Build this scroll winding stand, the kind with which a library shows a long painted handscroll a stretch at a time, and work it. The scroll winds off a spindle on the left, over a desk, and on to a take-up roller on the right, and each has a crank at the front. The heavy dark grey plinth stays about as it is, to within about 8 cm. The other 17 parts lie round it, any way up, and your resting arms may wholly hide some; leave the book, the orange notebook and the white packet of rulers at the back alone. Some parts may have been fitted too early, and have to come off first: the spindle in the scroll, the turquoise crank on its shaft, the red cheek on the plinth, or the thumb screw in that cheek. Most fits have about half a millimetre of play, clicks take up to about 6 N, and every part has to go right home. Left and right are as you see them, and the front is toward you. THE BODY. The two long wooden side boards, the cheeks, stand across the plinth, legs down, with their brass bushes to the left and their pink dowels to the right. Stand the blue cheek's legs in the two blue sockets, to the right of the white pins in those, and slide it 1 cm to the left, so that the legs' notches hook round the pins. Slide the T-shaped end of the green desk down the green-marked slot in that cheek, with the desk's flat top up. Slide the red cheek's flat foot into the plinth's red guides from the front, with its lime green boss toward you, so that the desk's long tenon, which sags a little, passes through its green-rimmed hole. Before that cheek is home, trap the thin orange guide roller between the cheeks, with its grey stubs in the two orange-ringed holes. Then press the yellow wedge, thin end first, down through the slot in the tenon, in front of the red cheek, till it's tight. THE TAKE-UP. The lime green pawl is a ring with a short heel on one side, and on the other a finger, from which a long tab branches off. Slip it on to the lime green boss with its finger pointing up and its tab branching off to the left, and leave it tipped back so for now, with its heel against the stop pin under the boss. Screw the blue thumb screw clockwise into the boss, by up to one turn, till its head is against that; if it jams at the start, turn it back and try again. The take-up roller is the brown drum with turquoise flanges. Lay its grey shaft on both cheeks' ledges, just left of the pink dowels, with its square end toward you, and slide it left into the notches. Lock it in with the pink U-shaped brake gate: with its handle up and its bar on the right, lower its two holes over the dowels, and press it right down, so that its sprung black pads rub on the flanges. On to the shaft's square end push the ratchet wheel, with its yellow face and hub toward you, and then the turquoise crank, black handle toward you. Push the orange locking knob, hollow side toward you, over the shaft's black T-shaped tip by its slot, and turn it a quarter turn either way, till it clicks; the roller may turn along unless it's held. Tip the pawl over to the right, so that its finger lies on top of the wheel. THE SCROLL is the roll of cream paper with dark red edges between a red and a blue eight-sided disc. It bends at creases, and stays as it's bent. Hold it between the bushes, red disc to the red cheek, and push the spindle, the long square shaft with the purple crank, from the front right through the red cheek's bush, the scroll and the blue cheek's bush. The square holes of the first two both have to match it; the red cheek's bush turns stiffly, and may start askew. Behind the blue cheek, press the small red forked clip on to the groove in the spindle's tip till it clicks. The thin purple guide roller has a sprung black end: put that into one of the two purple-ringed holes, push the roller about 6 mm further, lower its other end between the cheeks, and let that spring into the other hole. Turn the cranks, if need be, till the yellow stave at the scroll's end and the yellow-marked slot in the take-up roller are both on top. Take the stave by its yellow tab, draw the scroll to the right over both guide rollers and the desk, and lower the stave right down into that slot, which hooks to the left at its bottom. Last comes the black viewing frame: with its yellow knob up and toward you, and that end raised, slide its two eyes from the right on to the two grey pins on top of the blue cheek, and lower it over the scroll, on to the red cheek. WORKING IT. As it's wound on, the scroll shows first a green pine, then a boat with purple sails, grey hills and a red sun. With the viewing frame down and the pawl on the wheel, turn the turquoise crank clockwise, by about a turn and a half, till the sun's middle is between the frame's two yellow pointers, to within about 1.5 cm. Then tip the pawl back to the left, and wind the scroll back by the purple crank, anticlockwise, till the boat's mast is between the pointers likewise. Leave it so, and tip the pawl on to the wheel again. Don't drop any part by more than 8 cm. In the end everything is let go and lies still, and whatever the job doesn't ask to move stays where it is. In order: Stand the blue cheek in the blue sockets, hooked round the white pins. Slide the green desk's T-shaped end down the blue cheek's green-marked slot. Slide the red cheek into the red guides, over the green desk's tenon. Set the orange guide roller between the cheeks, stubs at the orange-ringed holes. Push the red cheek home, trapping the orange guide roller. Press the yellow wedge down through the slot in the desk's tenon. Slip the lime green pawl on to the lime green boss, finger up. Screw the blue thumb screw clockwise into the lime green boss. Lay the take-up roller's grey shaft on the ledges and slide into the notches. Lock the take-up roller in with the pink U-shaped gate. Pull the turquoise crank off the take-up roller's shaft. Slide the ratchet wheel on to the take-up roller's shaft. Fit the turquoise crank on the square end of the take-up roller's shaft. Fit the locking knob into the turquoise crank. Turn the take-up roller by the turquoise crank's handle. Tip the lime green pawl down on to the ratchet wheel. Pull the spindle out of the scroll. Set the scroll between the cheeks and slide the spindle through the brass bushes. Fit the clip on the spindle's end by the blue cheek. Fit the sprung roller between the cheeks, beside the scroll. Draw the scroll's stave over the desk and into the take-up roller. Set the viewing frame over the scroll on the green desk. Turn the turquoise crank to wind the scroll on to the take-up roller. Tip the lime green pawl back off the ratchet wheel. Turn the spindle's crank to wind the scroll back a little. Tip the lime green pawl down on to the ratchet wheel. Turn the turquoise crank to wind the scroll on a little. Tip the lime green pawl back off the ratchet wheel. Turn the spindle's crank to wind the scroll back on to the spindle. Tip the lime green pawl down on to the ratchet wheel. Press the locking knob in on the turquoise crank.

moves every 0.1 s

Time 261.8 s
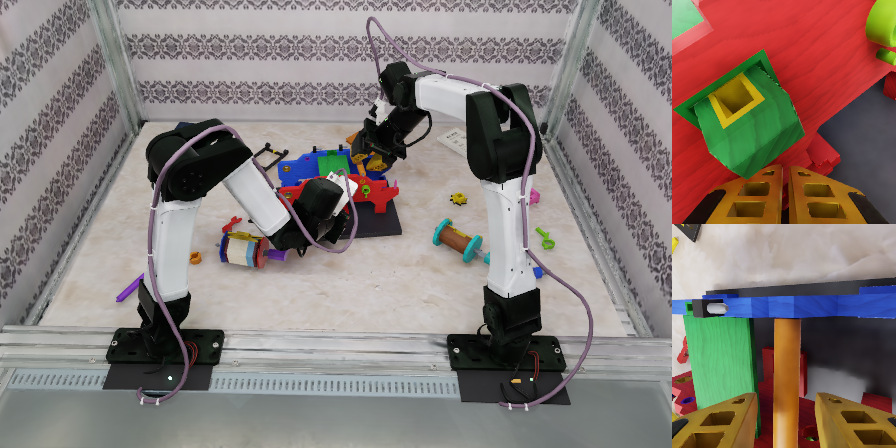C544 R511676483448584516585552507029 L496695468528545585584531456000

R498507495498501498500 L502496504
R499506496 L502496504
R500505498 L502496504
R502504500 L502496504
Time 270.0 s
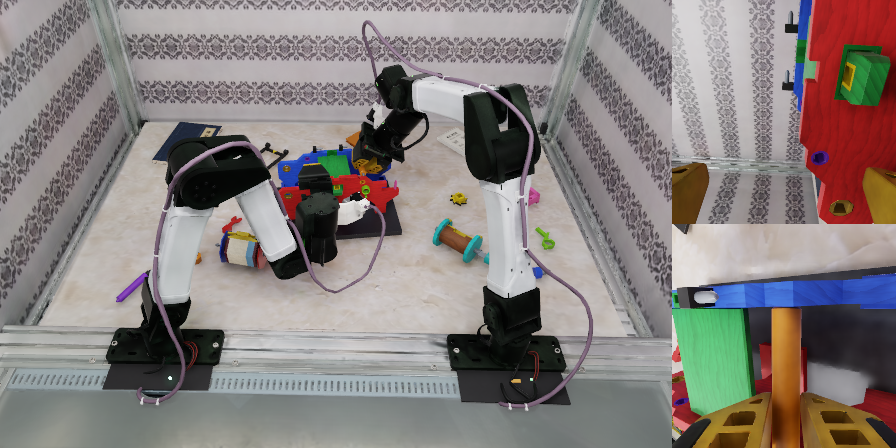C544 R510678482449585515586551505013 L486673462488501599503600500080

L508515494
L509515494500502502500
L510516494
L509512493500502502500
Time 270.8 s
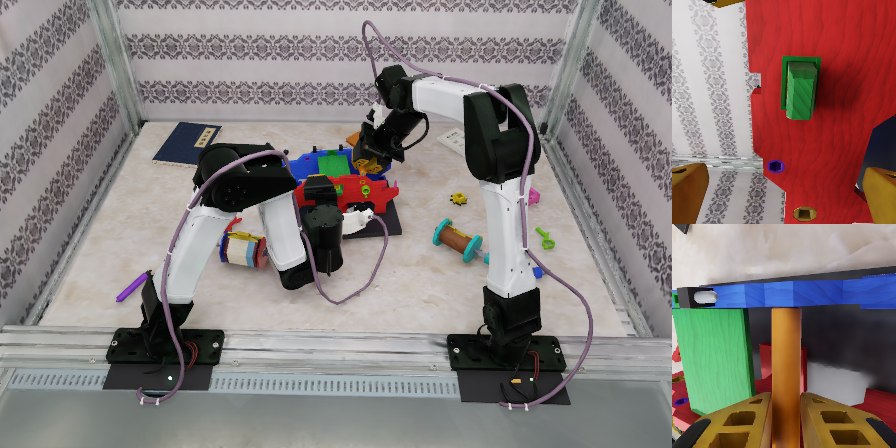C544 R510678482449585515586551505013 L487680463486500599502600501080

L509512493499503503500
L509513493499503503500
L508511492499503503500
L507508492499503502500
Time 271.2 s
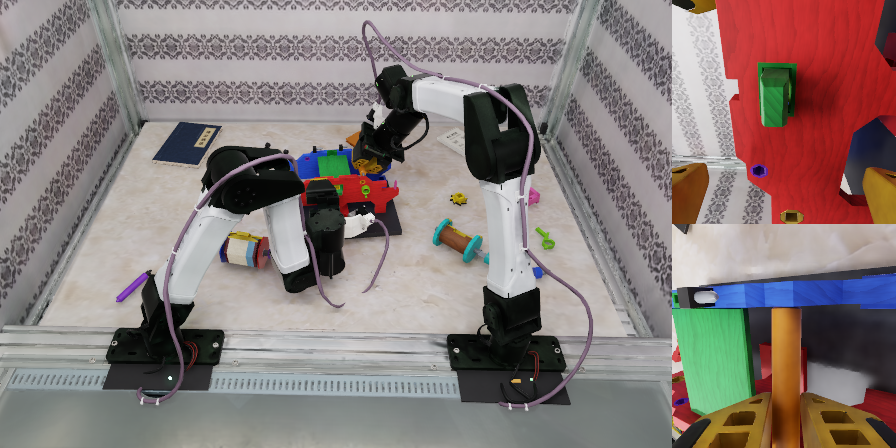C544 R510678482449585515586551505013 L488682463486499599500600501080

L507505492499503502500
L506504492499503502500
L506505492499503502500
L506505492499503502500
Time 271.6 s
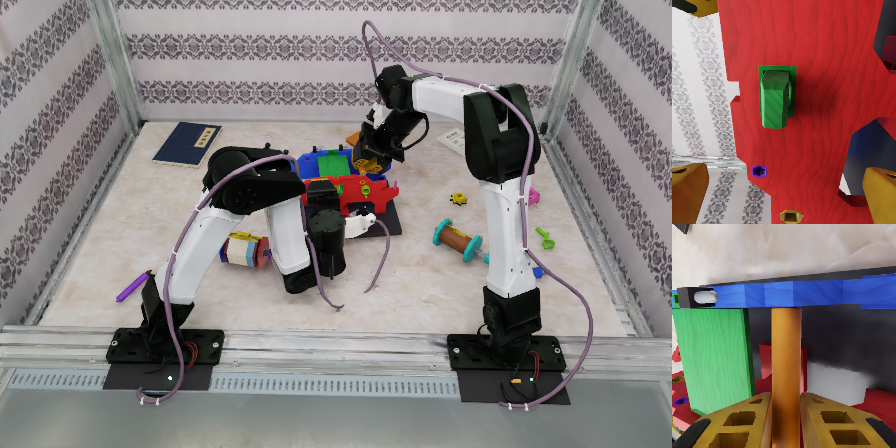C544 R510678482449585515586551505013 L489682463487499599501600501080

L505505493499502502500
L502504496
L499503498
L498503499
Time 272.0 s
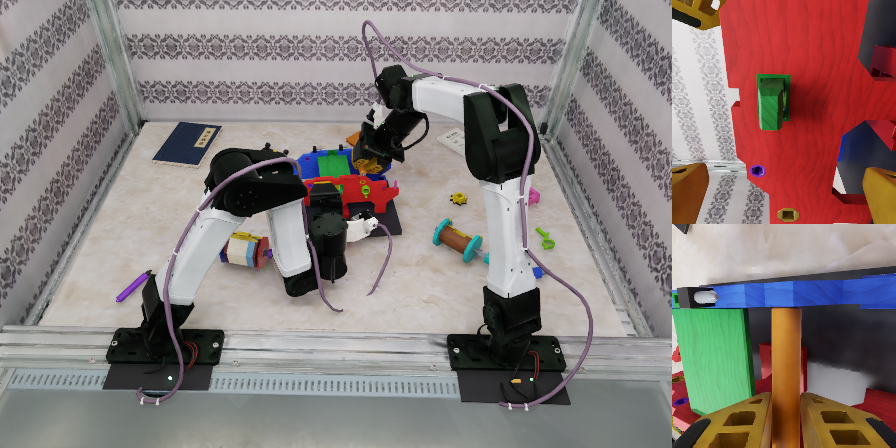C544 R510678482449585515586551505013 L490683461488500599500600501080

L498503499
L499502499
L499502499
L499502499
L499502499
L499502500
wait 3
L503502507499503502500
L506502513499505502500
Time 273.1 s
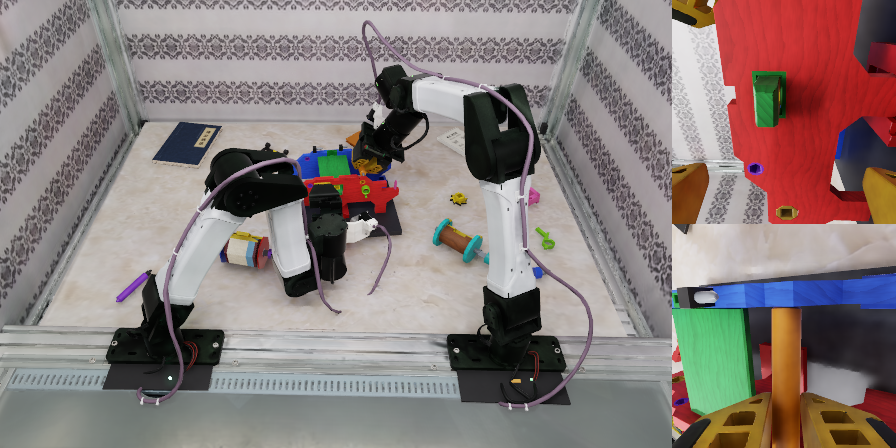C544 R510678482449585515586551505013 L490684461489500599499600500081

L509502517498506502500
L509501517499506501500
L505499516500503499500
L502498514500501499500
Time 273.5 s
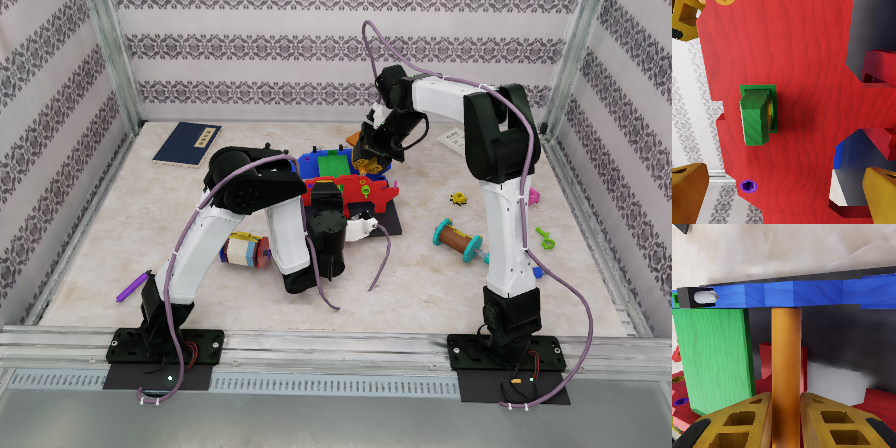C544 R510678482449585515586551505013 L490684464491501600497600499080

L500497514501499498500
L498497514
L497496514501498498500
L496496514501498498500
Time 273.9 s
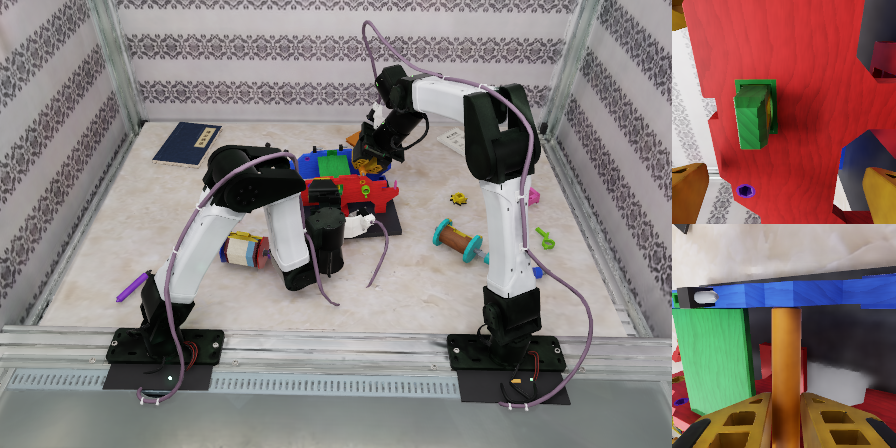C544 R510678482449585515586551505013 L489684466489501599497600499080

L499496512
L501496510
L503496508
L503496507
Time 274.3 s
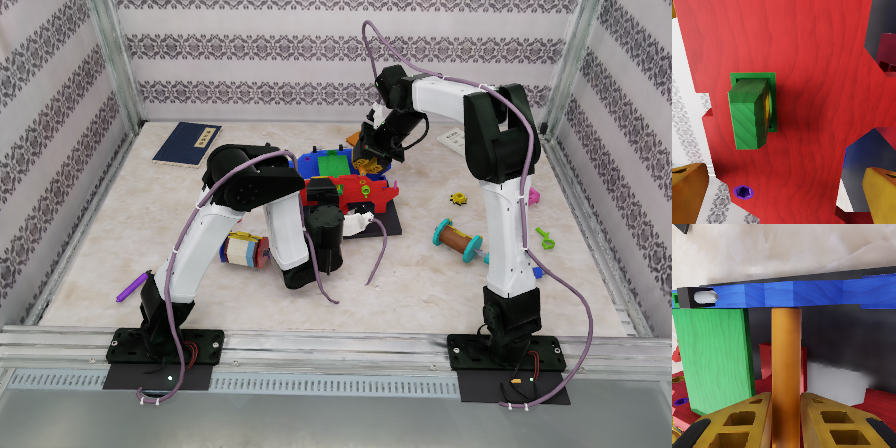C544 R510678482449585515586551505013 L488684467488501599497600499080

L503496507
L503496506
L503497504
L503499502
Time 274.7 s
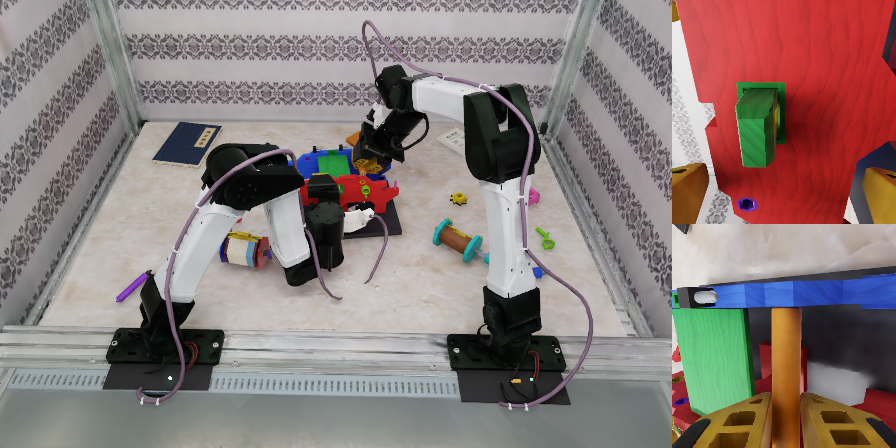C544 R510678482449585515586551505013 L488683469488500599499600500080

hold
hold
hold
hold
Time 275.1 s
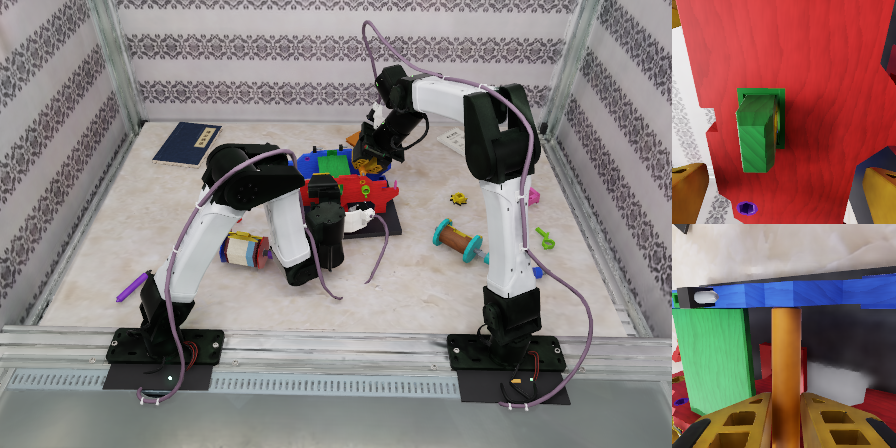C544 R510678482449585515586551505013 L489683469489500599499600500080

L499499500500499500460
L499499500500499500460
L499500500500500500460
L499500500500500500460
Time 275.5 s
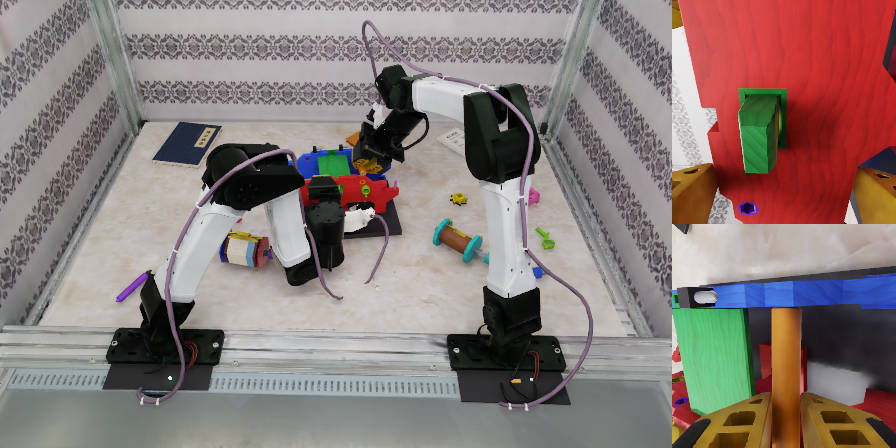C544 R510678482449585515586551505013 L489683469488500599499600500070

L499500500500500500460
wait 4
L501501497500498500490
L502501494500497500490
L502501494500497500490
L502502493500499500490
L501502493500501500490
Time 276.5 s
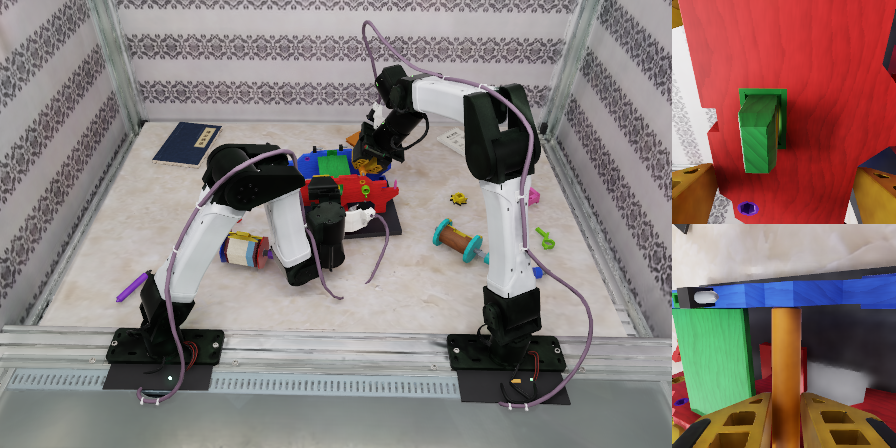C544 R510678482449585515586551505013 L489683469488500599499600500070

L501502492500503500490
L501501491500505500490
L501501490500503500490
L501500490499500500490
L501501490499497500490
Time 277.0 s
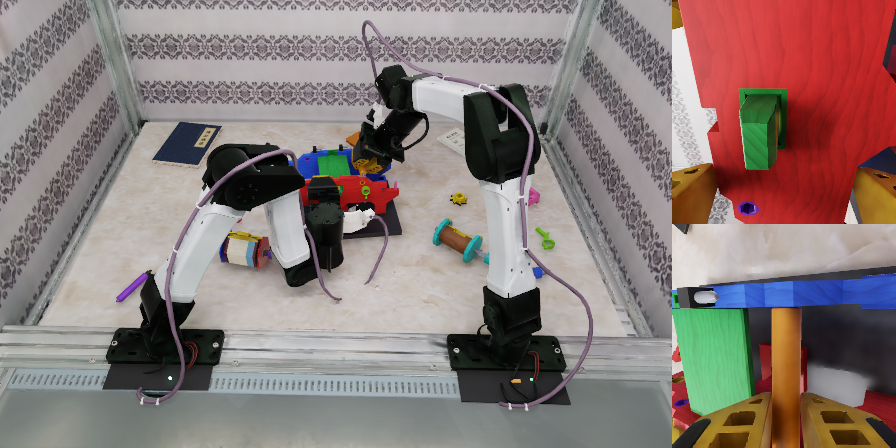C544 R510678482449585515586551505013 L489683468489500599499600500070

L502502489499495500490
L502502490499496500490
L501501491499497500490
L501501492
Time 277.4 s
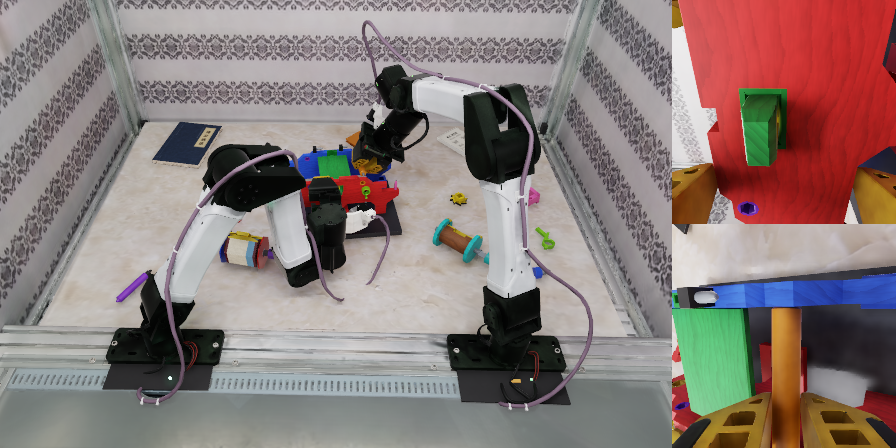C544 R510678482449585515586551505013 L489683468487500599499600500070

L501501492
L502501492
L501501493
L501501493
L501501493
L501501493
L501502493
L501502493
L501502492500501501490
L501502491500503501490
L501502491500505500490
L501502492500507500490
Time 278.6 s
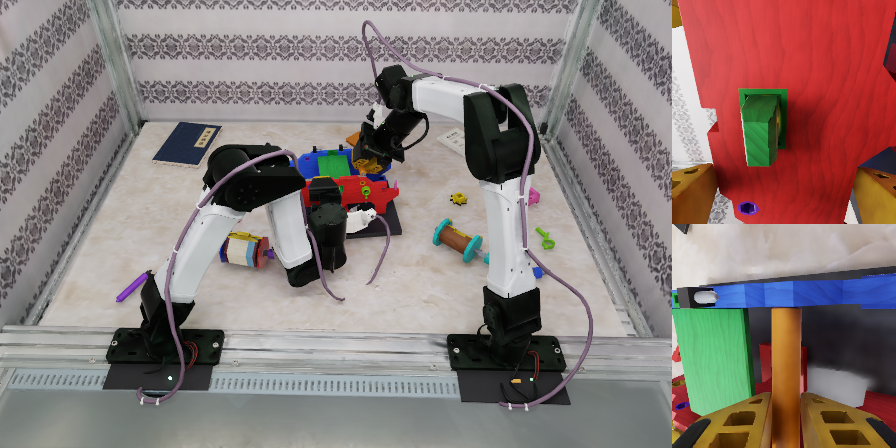C544 R510678482449585515586551505013 L489683468487500599499600500070

L501501491500505501490
L501500492499501500490
L501501493
L501501494
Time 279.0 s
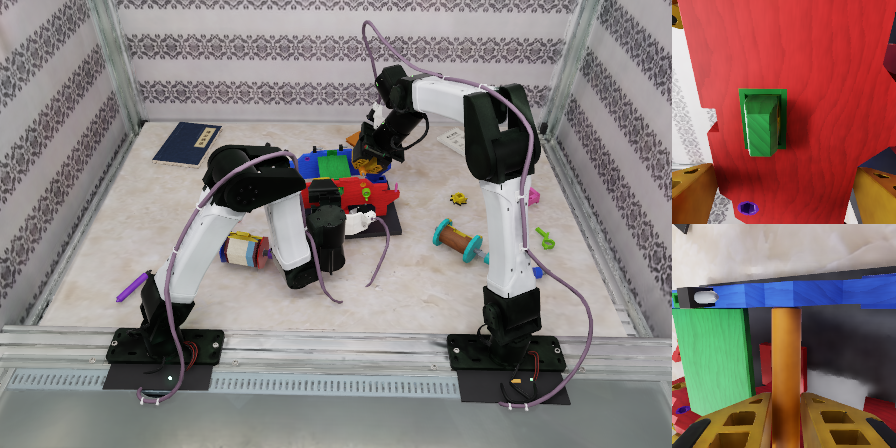C544 R510678482449585515586551505013 L489683467488500599499600500070

L501501495
L501500495
L501500496
L501500496
L501501496
L501500496
R499502500503500500490 L501501496
R499505500507501501490 L501501496
R499506500510502501490 L501500496
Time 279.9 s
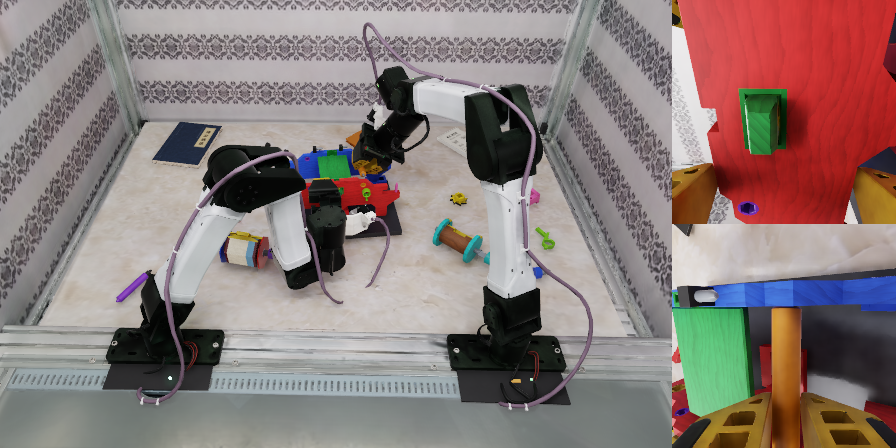C544 R510678482448584518585552507013 L489683466488500599499600500070

R498507500512503501490 L501500496
R498505501508503500490 L501500496
R499503501505502500490 L501501496
R499502501 L501500496
